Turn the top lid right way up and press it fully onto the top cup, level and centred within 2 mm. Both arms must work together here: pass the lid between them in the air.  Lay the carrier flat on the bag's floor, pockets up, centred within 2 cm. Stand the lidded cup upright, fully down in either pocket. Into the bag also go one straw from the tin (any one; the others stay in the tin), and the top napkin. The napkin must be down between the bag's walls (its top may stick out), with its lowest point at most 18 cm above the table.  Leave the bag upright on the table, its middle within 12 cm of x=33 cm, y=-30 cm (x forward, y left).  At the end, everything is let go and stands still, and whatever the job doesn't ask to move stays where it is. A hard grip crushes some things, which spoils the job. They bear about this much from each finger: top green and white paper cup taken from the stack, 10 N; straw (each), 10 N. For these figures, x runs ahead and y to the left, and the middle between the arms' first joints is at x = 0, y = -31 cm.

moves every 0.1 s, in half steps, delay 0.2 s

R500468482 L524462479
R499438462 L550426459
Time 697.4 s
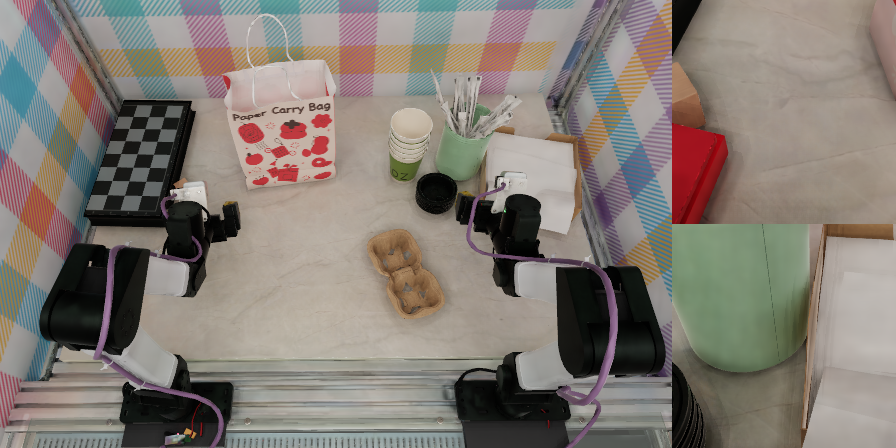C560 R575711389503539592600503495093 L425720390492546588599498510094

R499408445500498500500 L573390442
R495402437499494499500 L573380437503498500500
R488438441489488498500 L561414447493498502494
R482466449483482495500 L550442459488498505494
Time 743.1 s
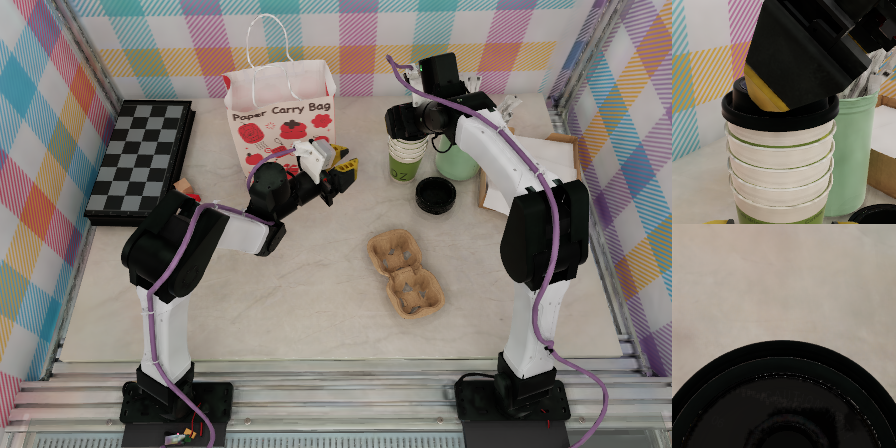C560 R535690423482574565596500527072 L504690399580495560560500420029

R502510491
R502510491
R501510493
R501510493
R501508493
R501510493
R501508493
R501508493
R501508496
R501508496
R501506499
R501506499
R501506499
R500506497
R500506497
R501506499
R501506499
R501504499
R500496500500500500500
R499488504504498501500
R499476504
R499462504
R500448506
R499434510507500501500
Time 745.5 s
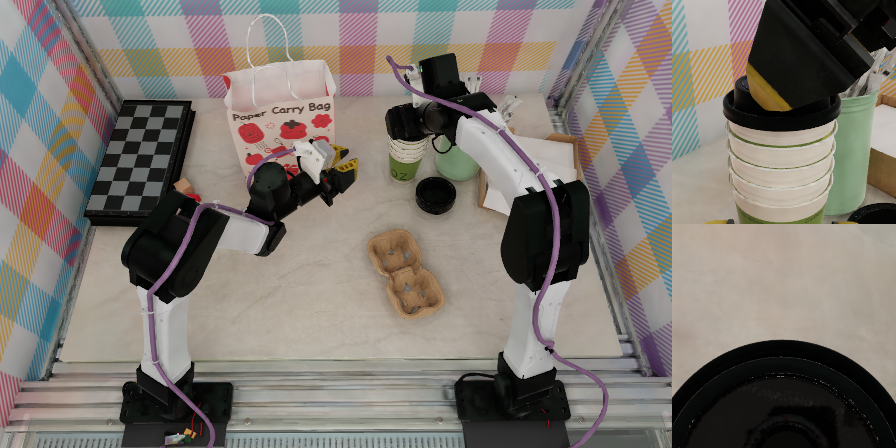C560 R536690421482576563596500527072 L504690399580495560560500420029

R495438517513500504500
R493444529517500505500
R490454532519500506500
R490454534520500505500
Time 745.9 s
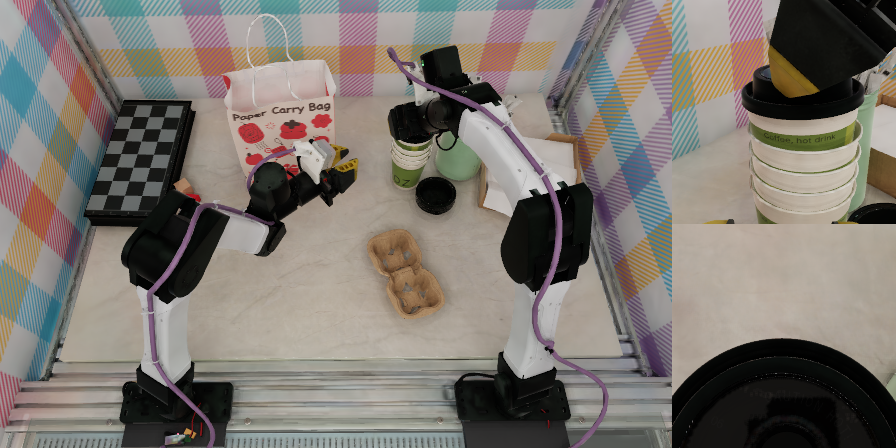C560 R536688419483579559596500527072 L504690399580495560560500420029

R490454534520500505500
R489454536522500506500
R490460534519498506500
R492470530517498505500
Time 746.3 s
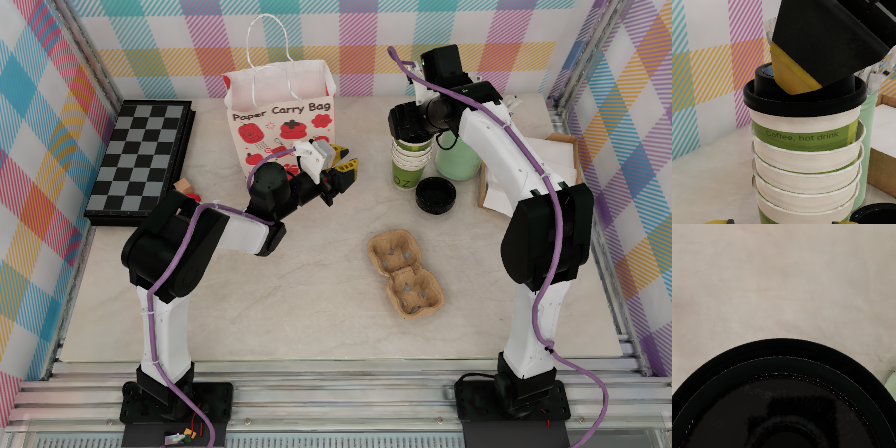C560 R536686419483578560596500527072 L504690399580495560560500420029

R492476527514498505500
R494484522511500502500
R495490517509500502500
R498494511506500503500
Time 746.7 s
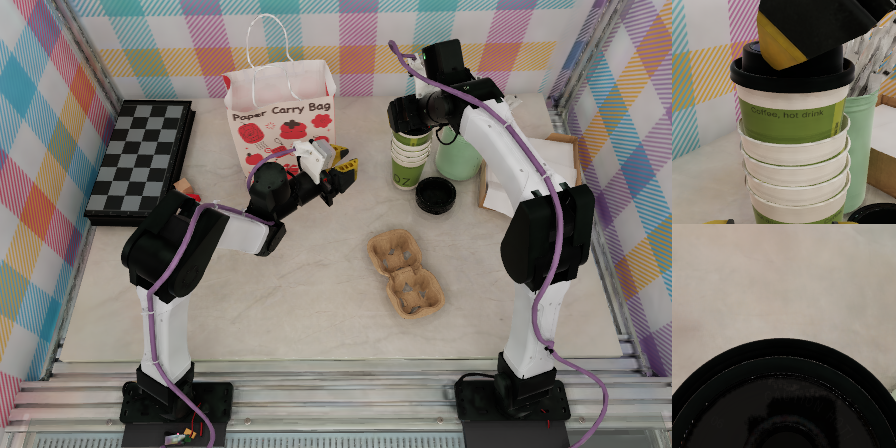C560 R535683422482575564596500527072 L504690399580495560560500420029

R499496507
hold
hold
R501504499
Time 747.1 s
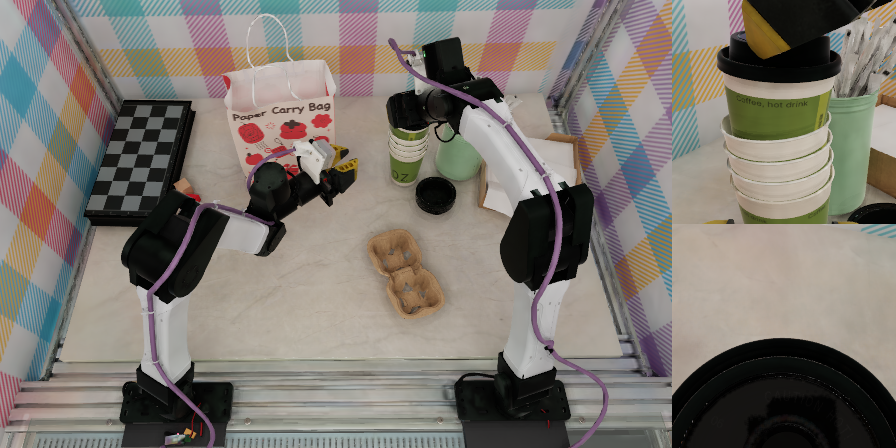C560 R535682423481573566596500527071 L504690399580495560560500420029

R501504499
R501504499
R501504499
R501504499
R501504499
R501504499
R500504497
hold
R500504497
R501494493496500499500 L489494474497504506500
R501486487494500497500 L477486447494510513500
R501480484493500496500 L473476438492512515500
R503466481494500497500 L469446429499514516500
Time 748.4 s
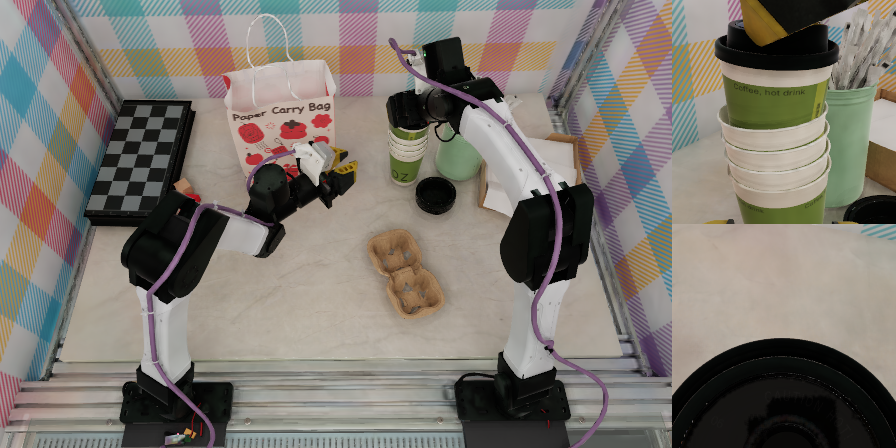C560 R535681423481573566596500527071 L503694396581502559559497420029

R503458479494500497500 L466448427500516518500
R503460479493500496500 L468470431497516521500
R502452480493500496500 L465482431493516523500
R503446481490500496500 L461490430490516526500
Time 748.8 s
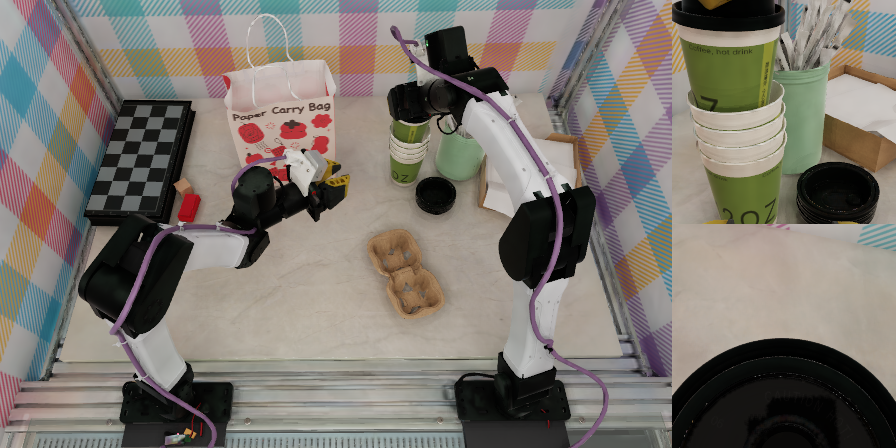C560 R535674423481572567596500527071 L499685384585507553553499415029

R502450480490500496500 L461496433490514526500
R504446474494500497500 L459490428490516526500
R505450467496500496500 L458494424489516527500
R507456468497500497500 L458500427487516526500
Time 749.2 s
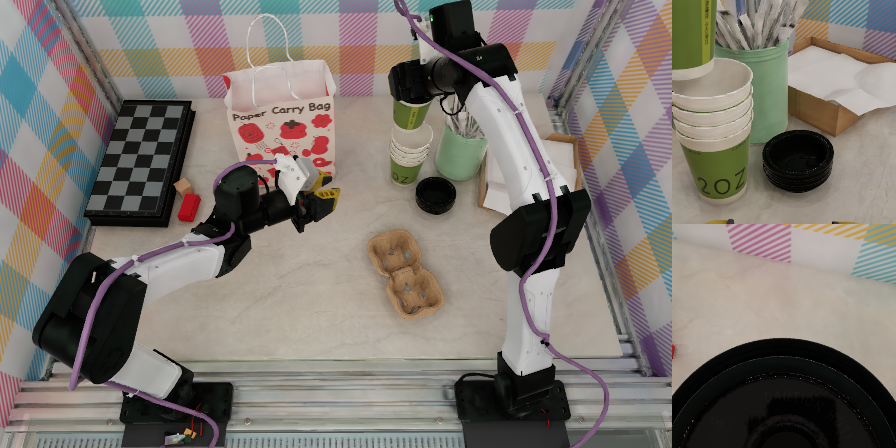C560 R535662424480570569596501527071 L495680374587518547547501412029

R512464451493500496500 L458496424487516526500
R516478431484500494500 L458494421487516526500
R519486425483500492500 L461488427490516523500
R519488410487500494500 L464474430493516520500
